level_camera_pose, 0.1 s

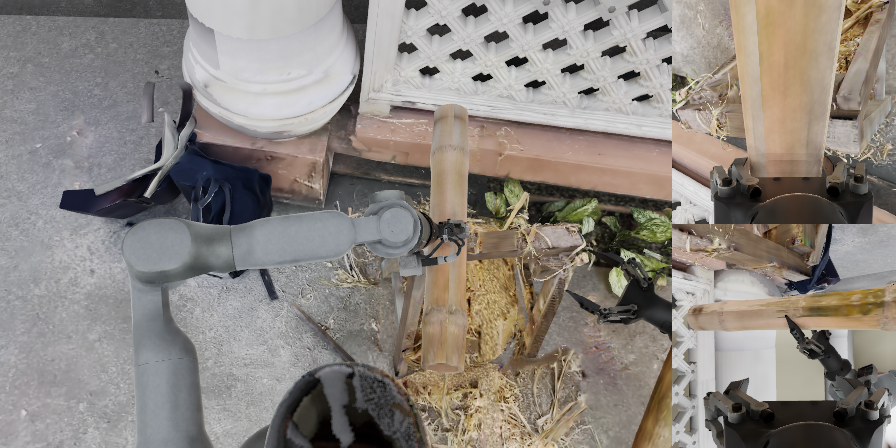R 451 894 376, -81 10 58, -58 0 -81, 96. L 245 997 499, 51 78 36, -85 51 10, 76. Camera 1551, 1 89 46, 100 -1 0
R613723344419510558442500419096 L561749375551578536415551510076

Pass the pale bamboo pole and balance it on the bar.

R613723344419510558441500419097 L567752376550578538414550511035
